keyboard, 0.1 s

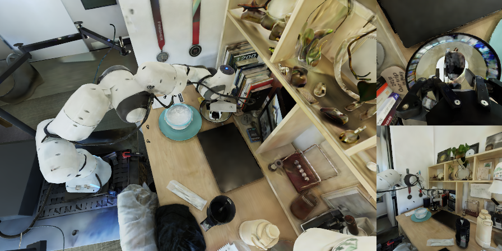R 174 902 623, 0 100 1, -100 0 3, 61. Camera 954, 0 86 50, 100 0 0

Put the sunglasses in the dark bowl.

> x1
